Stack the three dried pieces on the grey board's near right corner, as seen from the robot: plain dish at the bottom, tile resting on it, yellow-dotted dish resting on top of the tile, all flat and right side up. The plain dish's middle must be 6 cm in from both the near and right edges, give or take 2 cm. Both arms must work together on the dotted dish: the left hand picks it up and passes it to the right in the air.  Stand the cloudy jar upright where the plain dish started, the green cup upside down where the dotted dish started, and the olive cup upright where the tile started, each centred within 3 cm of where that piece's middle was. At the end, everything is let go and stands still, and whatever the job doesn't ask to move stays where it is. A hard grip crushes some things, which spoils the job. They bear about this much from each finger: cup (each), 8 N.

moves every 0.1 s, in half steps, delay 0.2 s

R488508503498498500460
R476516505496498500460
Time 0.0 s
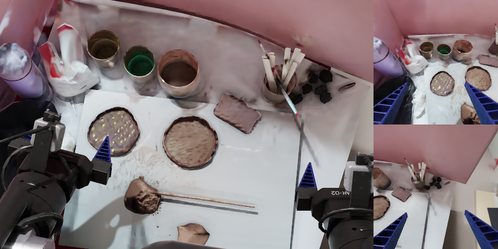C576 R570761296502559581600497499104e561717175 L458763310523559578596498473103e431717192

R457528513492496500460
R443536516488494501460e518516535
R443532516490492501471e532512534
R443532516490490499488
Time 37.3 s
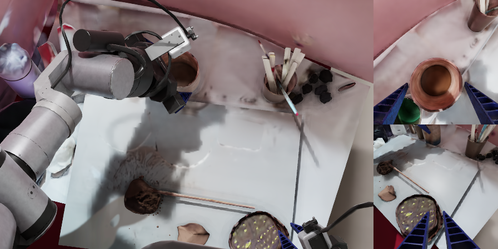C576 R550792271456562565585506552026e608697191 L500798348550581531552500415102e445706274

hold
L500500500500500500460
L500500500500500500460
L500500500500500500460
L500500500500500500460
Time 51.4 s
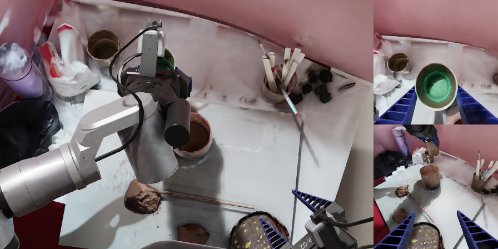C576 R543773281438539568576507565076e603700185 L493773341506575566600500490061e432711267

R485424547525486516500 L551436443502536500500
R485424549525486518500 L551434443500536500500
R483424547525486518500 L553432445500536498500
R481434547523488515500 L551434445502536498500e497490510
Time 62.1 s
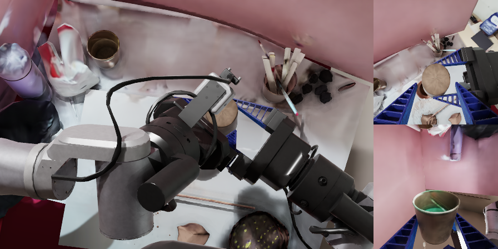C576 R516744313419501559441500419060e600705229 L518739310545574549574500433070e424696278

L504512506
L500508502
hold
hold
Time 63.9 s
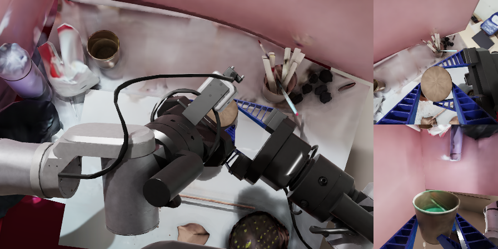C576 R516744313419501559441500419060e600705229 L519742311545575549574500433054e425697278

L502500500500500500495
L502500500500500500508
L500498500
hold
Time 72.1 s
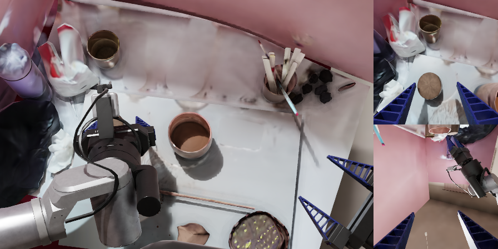C576 R554744287419500559441500419079e614692212 L472788322491575566599500513075e420715254

L508492564498510500500e512490525
L498494566496518500500e496482526
L478492563496524500500
L467492554494532500500
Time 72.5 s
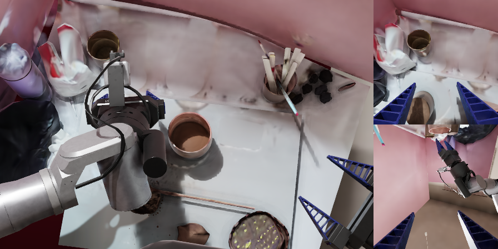C576 R554744287419500559441500419079e614692212 L476787335496576565600500506075e424713261

L459494551492532502500
L461492550494532502500
L478494531498518500500
L478502525498512500500
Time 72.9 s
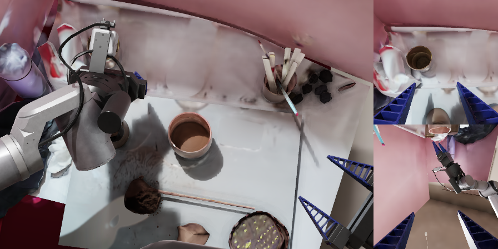C576 R554744287419500559441500419079e614692212 L470786346511579560598500482075e417705267

L483508523494516500500
L468502532496512502500
L485500517498508500500
L489508511
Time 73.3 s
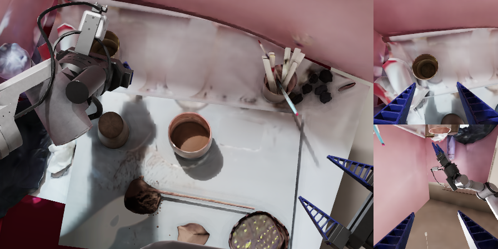C576 R554744287419500559441500419079e614692212 L466786352517581557596500471075e414699270

L493512508
L491512509
L493510508
L494510506
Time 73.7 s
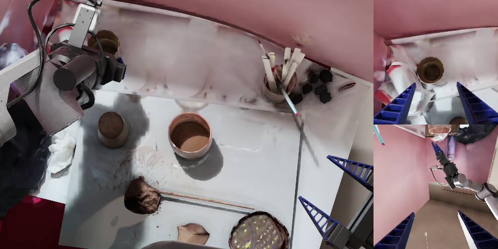C576 R554744287419500559441500419079e614692212 L463787355518581556595500469075e414698272

L494510506
L494510506
L494508506
L498504502
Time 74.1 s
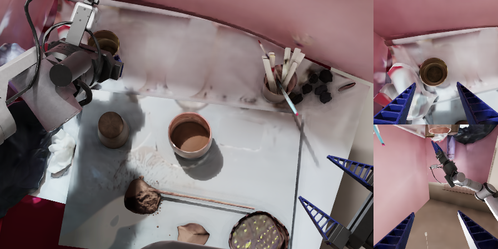C576 R554744287419500559441500419079e614692212 L462789356519581556595500469075e416698272

hold
hold
hold
hold
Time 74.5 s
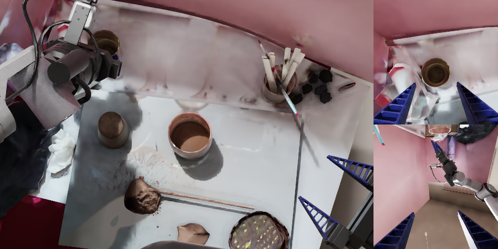C576 R554744287419500559441500419079e614692212 L461790357518581556595500469075e416698273

L504504502
L504510506
L502510508
L498510506
L500510506
L500512506
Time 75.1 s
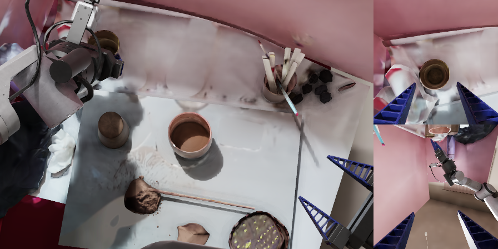C576 R554744287419500559441500419079e614692212 L462792358519581556595500469075e418699273

L502510508
L500512508
L500510508
L498510506
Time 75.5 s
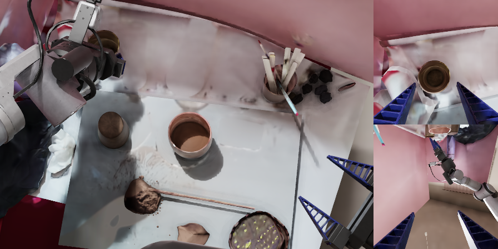C576 R554744287419500559441500419079e614692212 L462794359519581556595500468075e421700274

L500510508
L500510506
L500510506
L500510506
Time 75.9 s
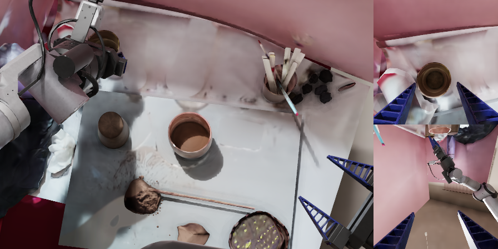C576 R554744287419500559441500419079e614692212 L463796360519581556595500468075e424701275

L500508506
L498506506
L498506504
L498506504
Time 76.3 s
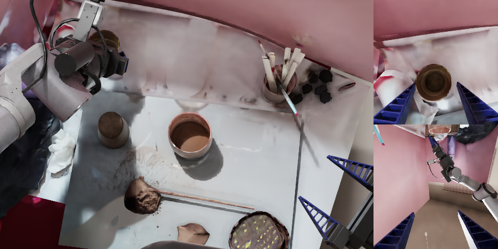C576 R554744287419500559441500419079e614692212 L463798361519581556595500469075e427701276

L500506504
L498504502
hold
hold
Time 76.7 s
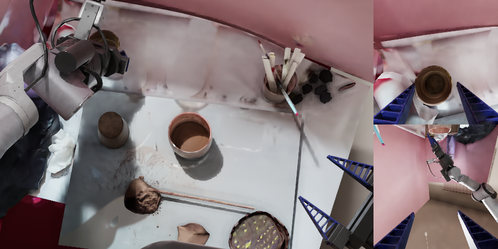C576 R554744287419500559441500419079e614692212 L464799362519581556595500468075e429702276

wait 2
L498502500500500500495
L498502500500500500495
L500500500500500500495
L502500500500500500495
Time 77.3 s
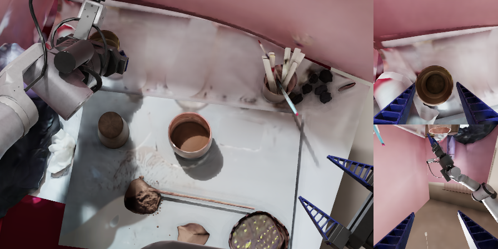C576 R554744287419500559441500419079e614692212 L463799362519581556595500469072e429702276

L502500500500500500495
L502500500500500500495
L500500500500500500495
L500500500500500500495
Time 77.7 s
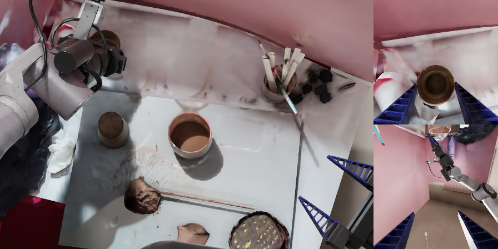C576 R554744287419500559441500419079e614692212 L463799362519581556595500469066e429702276

L500500500500500500495
L500500500500500500495
L500500500500500500495
L500500500500500500508
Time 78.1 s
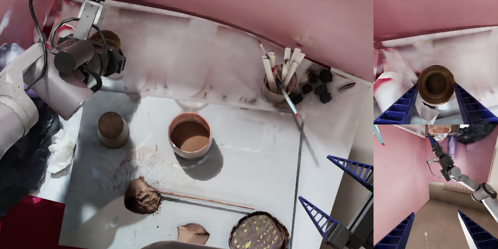C576 R554744287419500559441500419079e614692212 L463799362519581556595500469064e429702276

hold
hold
hold
L500492500
